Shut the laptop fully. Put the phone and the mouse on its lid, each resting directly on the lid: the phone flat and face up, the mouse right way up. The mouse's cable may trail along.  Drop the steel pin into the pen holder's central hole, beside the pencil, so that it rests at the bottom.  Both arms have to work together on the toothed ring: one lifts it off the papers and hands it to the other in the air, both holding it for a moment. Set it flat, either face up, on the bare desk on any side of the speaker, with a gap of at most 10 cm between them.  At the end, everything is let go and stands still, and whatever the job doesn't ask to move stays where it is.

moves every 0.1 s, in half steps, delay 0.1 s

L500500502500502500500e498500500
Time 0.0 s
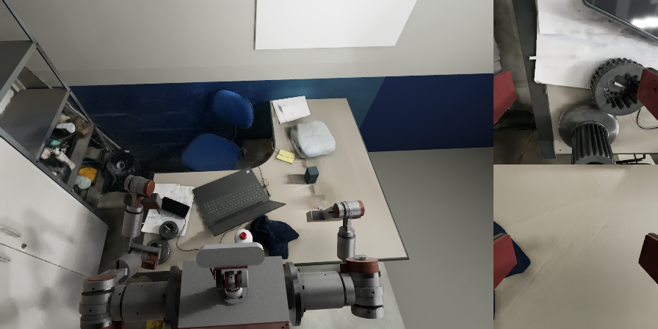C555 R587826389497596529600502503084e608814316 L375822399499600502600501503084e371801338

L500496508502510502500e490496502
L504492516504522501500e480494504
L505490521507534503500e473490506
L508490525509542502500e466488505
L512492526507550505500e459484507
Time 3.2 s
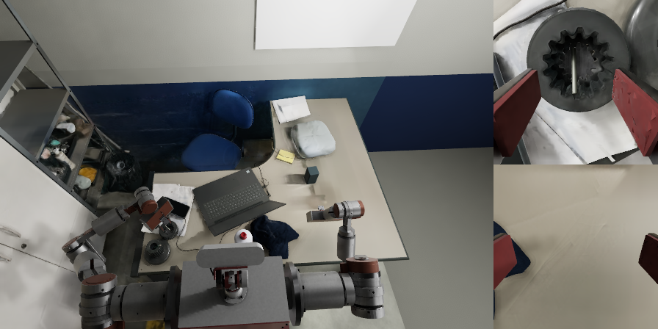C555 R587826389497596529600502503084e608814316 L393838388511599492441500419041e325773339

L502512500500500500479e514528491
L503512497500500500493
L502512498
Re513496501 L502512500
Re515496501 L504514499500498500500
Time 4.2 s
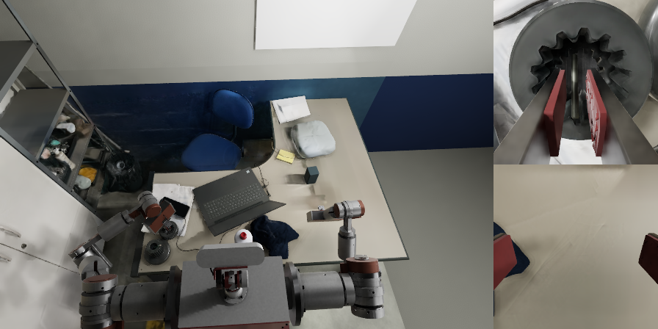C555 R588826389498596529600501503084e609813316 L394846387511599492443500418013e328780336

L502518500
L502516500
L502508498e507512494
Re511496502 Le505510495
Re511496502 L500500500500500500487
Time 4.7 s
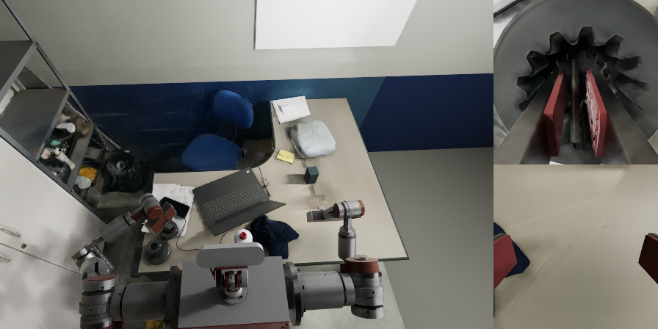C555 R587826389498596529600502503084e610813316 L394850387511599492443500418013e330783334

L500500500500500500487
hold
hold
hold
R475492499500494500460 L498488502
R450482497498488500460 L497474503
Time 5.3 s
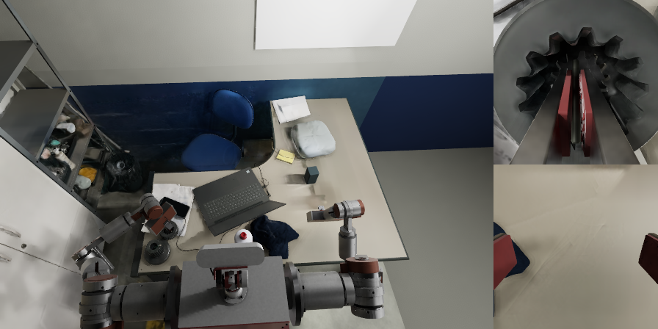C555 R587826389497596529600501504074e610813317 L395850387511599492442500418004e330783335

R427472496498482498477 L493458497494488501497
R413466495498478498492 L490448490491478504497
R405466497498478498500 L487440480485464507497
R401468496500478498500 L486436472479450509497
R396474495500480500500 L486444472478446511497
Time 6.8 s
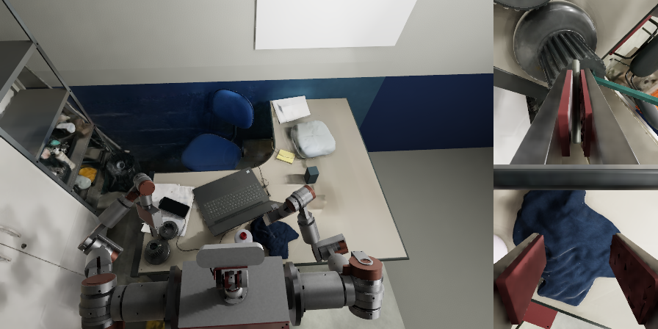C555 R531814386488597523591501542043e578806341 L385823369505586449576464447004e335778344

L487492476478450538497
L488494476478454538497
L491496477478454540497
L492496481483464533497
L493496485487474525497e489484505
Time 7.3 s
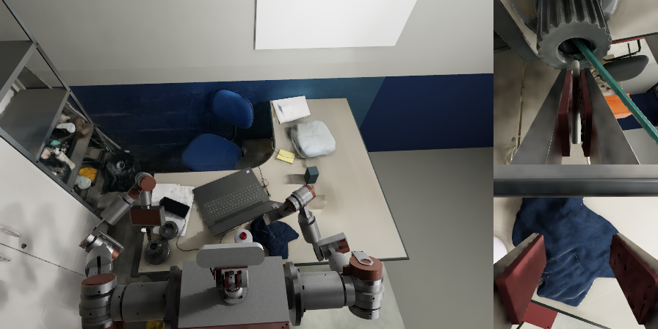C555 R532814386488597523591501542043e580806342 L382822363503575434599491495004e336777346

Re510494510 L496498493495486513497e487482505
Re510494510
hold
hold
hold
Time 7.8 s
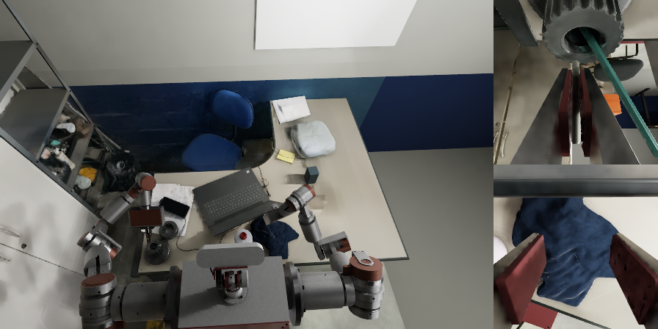C555 R532814386488597523591501542043e581805342 L381821361503572431600500504004e335775347

L504508499
L507516496
L509522496
L507524496
L503522497
L502520498
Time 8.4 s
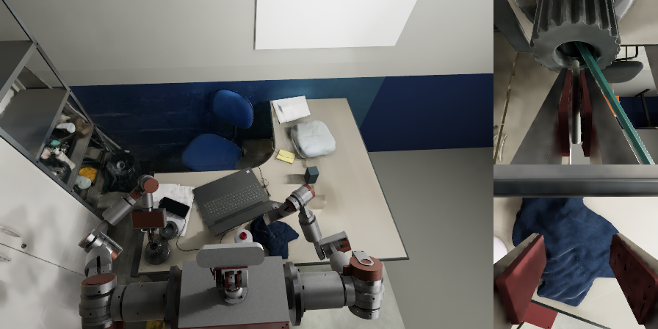C555 R532814386488597523591501542043e582805343 L383826360503572431600500504004e336777346

L500514500
L500512500e496496501
L500506500
hold
L500500500500500500514
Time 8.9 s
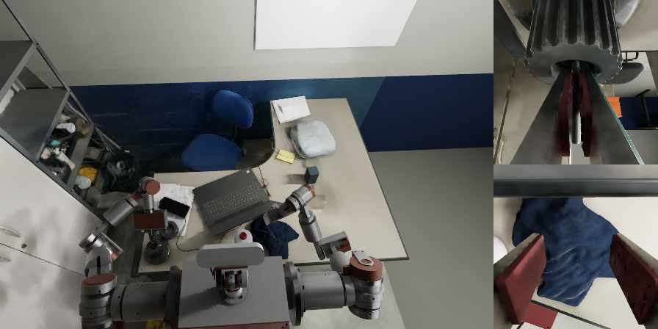C555 R532814386488597523591501542043e582805343 L383829360503572431600500504004e336777346

L500500500500500500514
L500500500500500500505
hold
hold
hold
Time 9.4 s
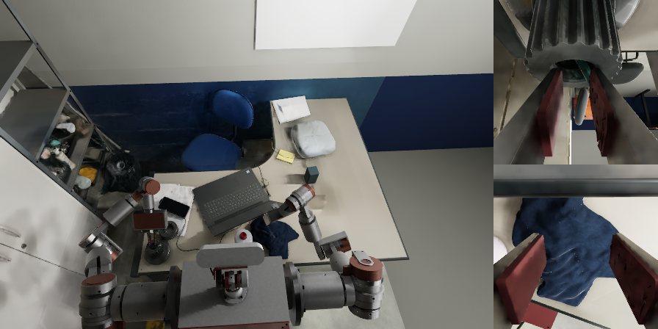C555 R532814386488597523591501542043e581805343 L383829360503572431600500504018e337777347

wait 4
R496494509 L502490516
R491486516 L503478530
R488478527 L507470548504498499500
R484472536 L508468562506498501500
R478464546504500501500 L508488570517496502524
R473460555507500503500 L507508576525494503524
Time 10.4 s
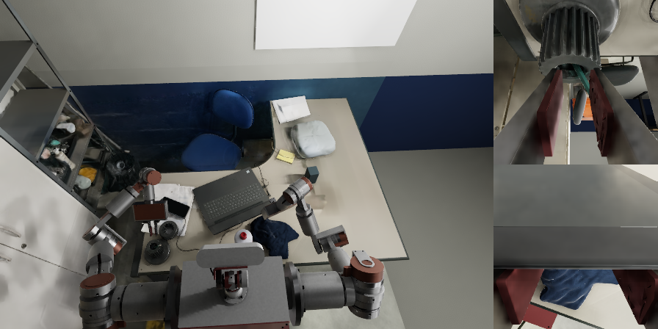C555 R529809392489597523591501542042e578800349 L384824372503575434600500505026e340772353

R470460566509500504500e490460545 L504538571527492502506
R466460575511500504500e489460543 L504560563529490502500
R464466586511500504500 L502560545521494501500
R459472591512500506500 L501552531515496501500
R457484592514500507500 L501528514508496500500
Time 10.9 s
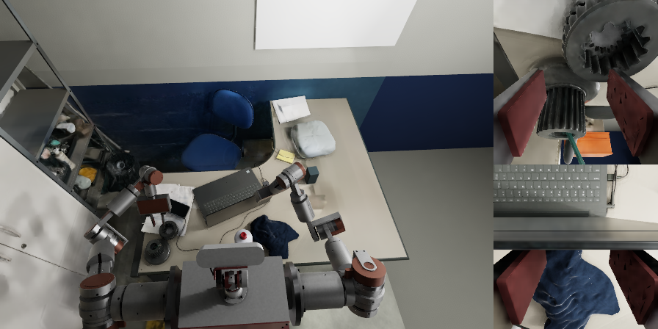C555 R519800412485594531591500542042e574791359 L385835388506588453599500512041e341772353

R457494594514500507500 L500506502
R457510592513500505500e472492502
R459520591513500505500e468498495
R460534585514500507500
R461544581514500507500
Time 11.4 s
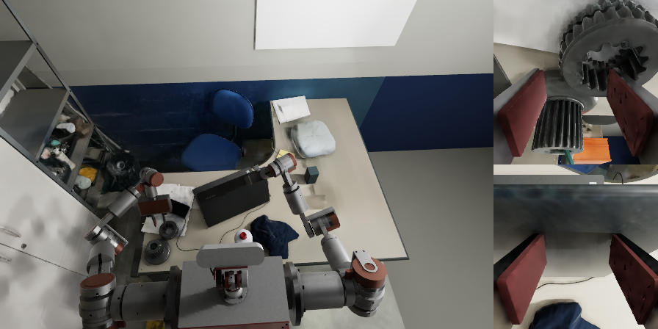C555 R507802441478587545591501542042e568788361 L385838389506589455599499513041e341773353

R465556573513500505500
R468564569513500505500
R472576559512500506500
R475584553510500506500
R481588541507500505500
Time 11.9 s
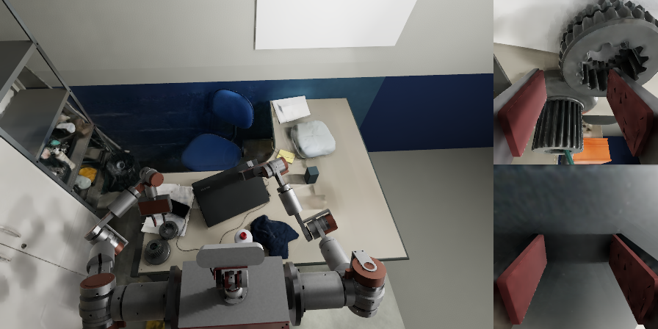C555 R498820459474579556591501542042e565790358 L385838389506589455599499513041e341773353

R483590535507500503500e483514479
R487584525e482510484
R489576517
R494558512
R497542505
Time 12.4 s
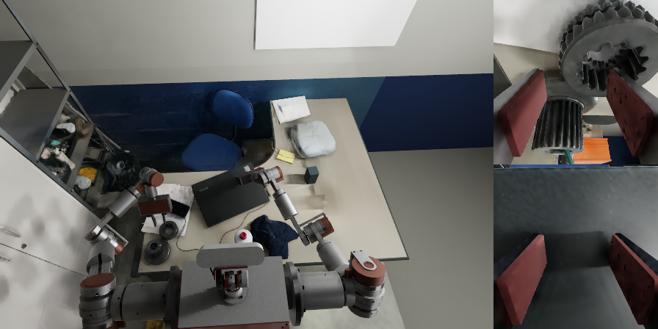C555 R496841466473577558591500541042e562792355 L385838389506589455599499513041e341773353

R497528503
R498518502
R500508500
hold
hold
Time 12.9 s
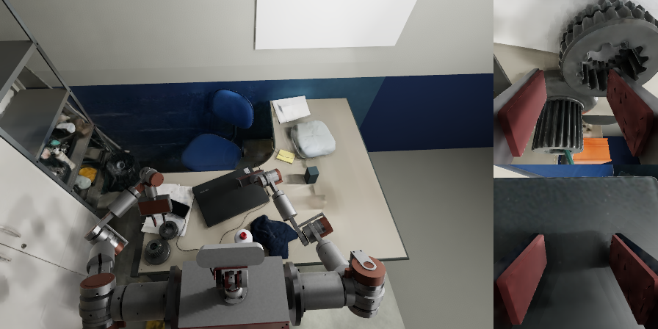C555 R495845467473577558591500541042e561792355 L385838389506589455599499513041e341773353

hold
R500504500
R500506500
R500504500
R500504500
R500504500
R500504500
R500506500
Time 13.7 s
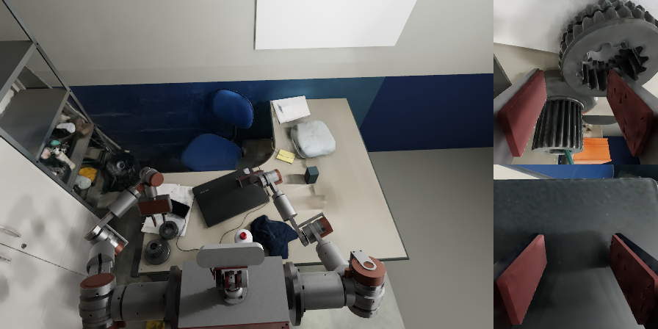C555 R495846467473577558591500541042e561792355 L385838389506589455599499513041e341773353

R500506500
R500504500
R500504498
R500504498
R500504500
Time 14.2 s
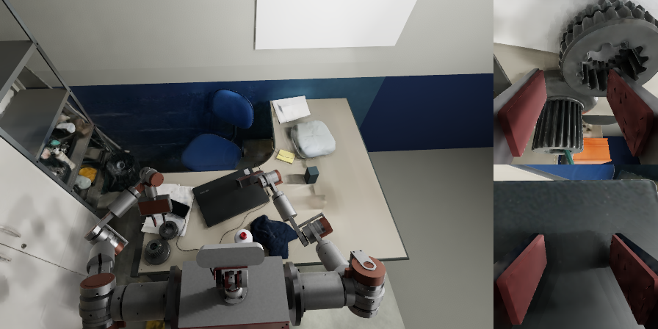C555 R495848467473577558591500541042e561793354 L385838389506589455599499513041e341773353

R500504500
R500504500
hold
R500504500
R500506500
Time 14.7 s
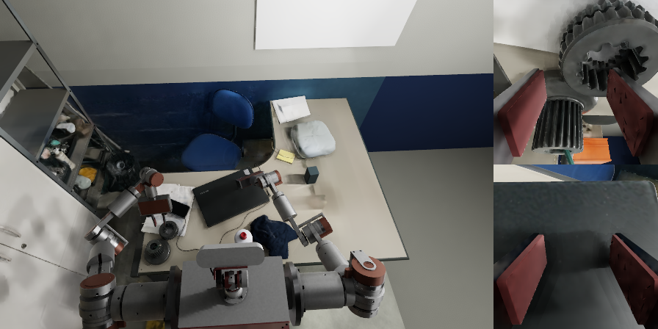C555 R495849467473577558591500541042e561793354 L385838389506589455599499513041e341773353

R500500500
R500500500
R500512498
hold
hold
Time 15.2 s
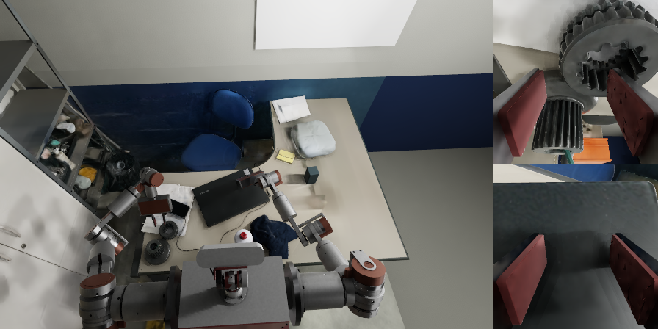C555 R495849467473577558591500541042e561793354 L385838389506589455599499513041e341773353

hold
R498482492
R496464482
R492452463498502498500 L499510494
R490444447496504499500 L500518490
R485444425493506497500 L501524487
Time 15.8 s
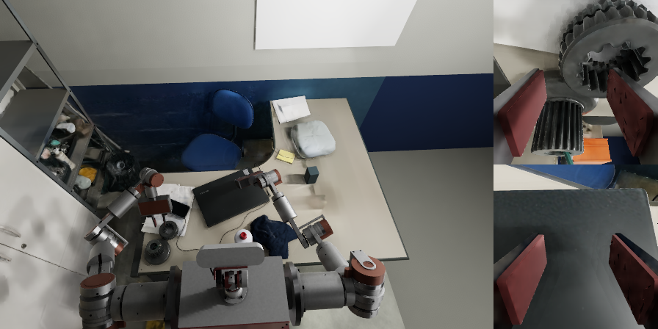C555 R494839459474578557592501540042e561795351 L385839388506589455599499513041e341774352

R483450407491506496500 L501528485
R482452400489506496500 L501528485
R479452396489508496500e484508485 L499526486
R478452394489508496500e483502489 L499524488
R481450396488508494500 L502522489
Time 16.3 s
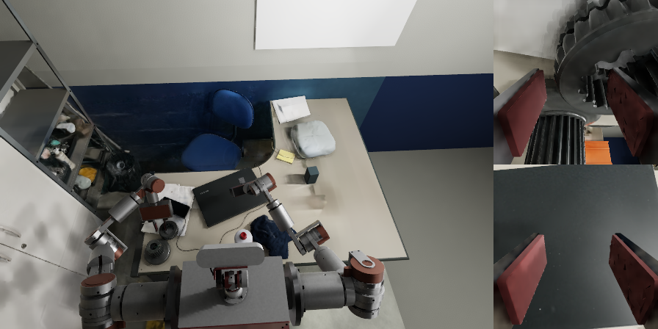C555 R489826435480584551594502534042e558798346 L385846385506589455599500513041e341777349

R479452398491508496500 L502516491
R478452400491506496500 L500514492
R482462418491506496500e479488505 L499508496
R486470436493506497500e489486515
R495484468 L500500500500502500460
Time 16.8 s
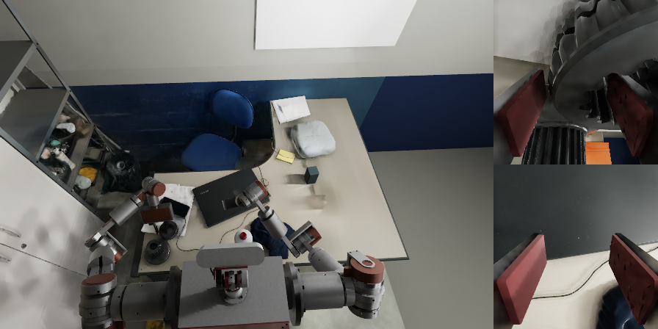C555 R484815409488589544596500526042e550797344 L386849383506589455599500513041e340779347

R499494494 L500500500500502500460
L500500500500500500476
L500500500500500500475
L500500500500500500475
L502490500
L504482501
L511466504
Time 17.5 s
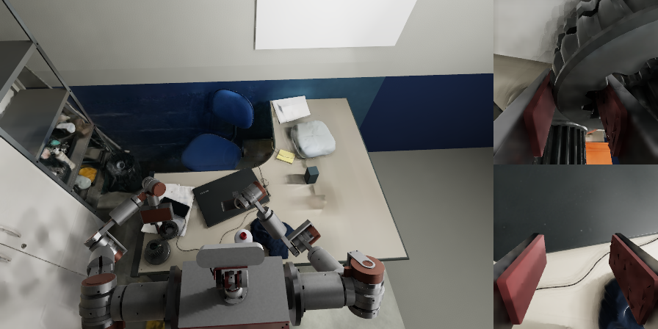C555 R484813407488589543597500526042e549796345 L386848383506589455599500513026e341779348

Re517494521 L517452504
Re522490524 L535446509500498500490
L552446513500496500490
L576458518500490500490
L593468522500482500490
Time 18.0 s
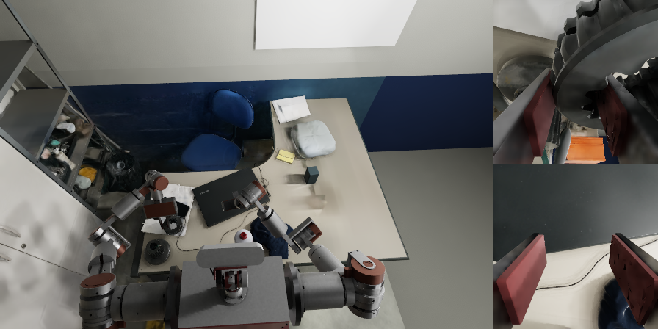C555 R483813407488589544596500526042e551795347 L395836385507589455599501517026e345776353

Re519490522 L609478527502478498490
Re520490524 L619484529502476498490
L621486528500476498490
L621486528500476498490
L623486530500476500490
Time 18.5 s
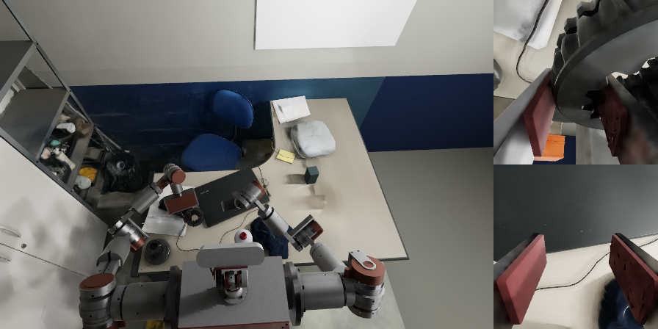C555 R484813407488589544597500526042e553794350 L428831393518589458591501542026e366776361

L623486530502476500490
Re514492515 L619486527502478498490
Re514492515 L612486526500480498490
L597486523500486500490
L584488520502492500490
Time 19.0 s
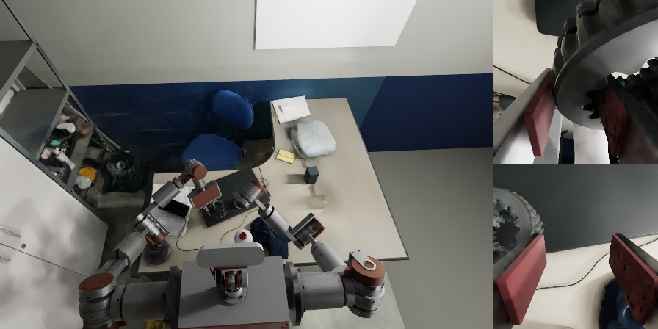C555 R484813407488589543597500526042e554793351 L456828400526589463581501559026e385773366

L562490513
L547492508
L522496505
L507496503e499488506
Le495490505
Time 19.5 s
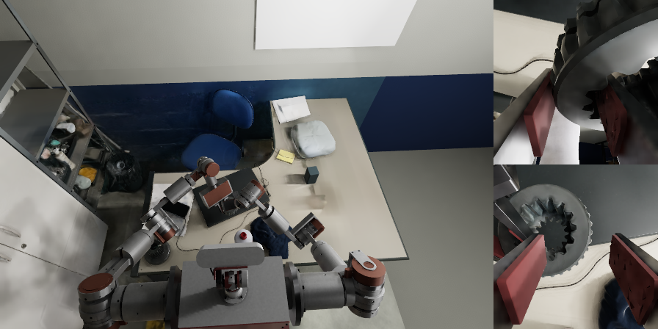C555 R484813407488589543597500526042e555793352 L469827403527589464579500561026e396768369

hold
hold
hold
R499508504
R498518509
R496526511
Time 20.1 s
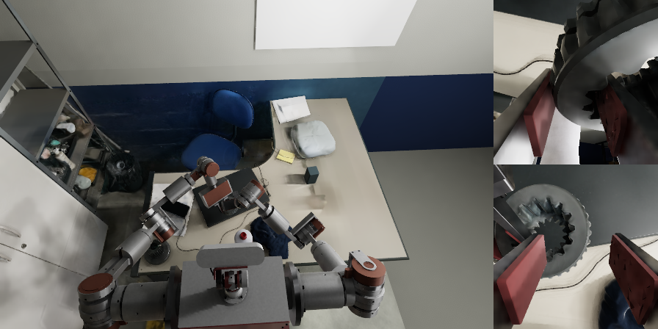C555 R483814408488589544597500526042e555793352 L468827403527590464579501561026e396767369

R495532513
R497532513
R497528513
R496524511e512500506
R496522511e512500508
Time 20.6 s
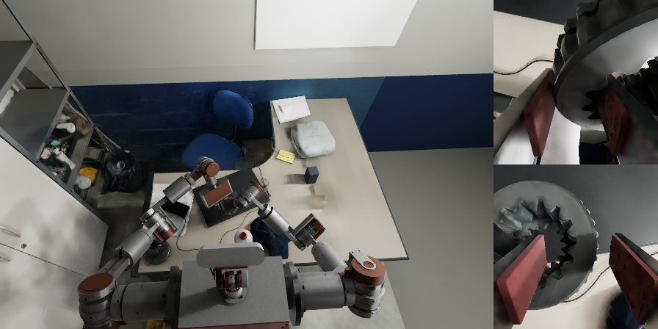C555 R482822411488589543597501526042e556795351 L468827403527590464579501561026e396767369

R498522511
R498520509
R498516509
R497514507
R498508502
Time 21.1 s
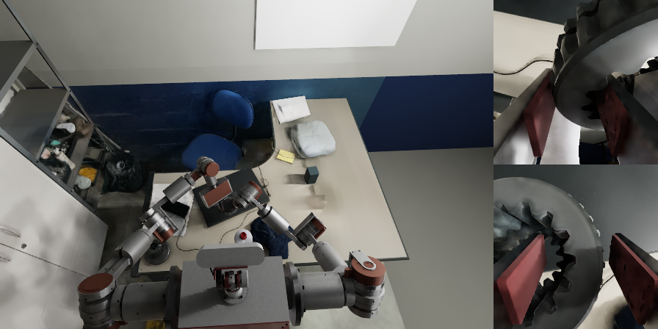C555 R482827414488589544597500526042e558795351 L468827403527590464579501561026e396767369

hold
R500500500500498500460
R500500500500498500460
R500500500500502502474
R500500500500502502474
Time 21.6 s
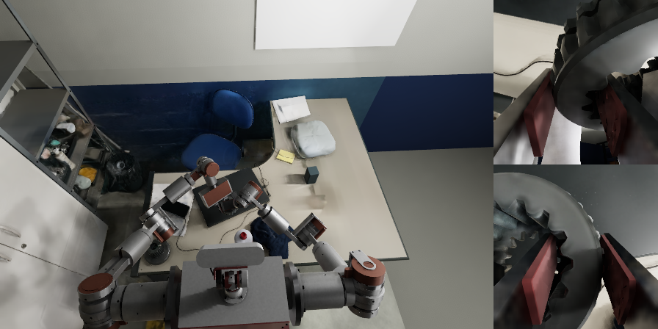C555 R482828414488589544596500527027e558795351 L468827403526590464580500560026e396767369

R500500500500500500474
hold
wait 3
L500500500500500500514
L500500500500500500514
R500500500500500500475 L500500500500500500508
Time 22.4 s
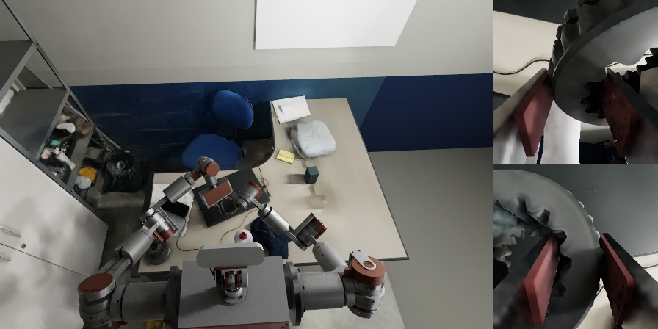C555 R482829413488589543596500526026e558795351 L469827403527589464580500561036e396767369

R498498500500500500475
R500498500500500500475
hold
L495484505
L490470510
L479466517500498502500
L470464521503496503500
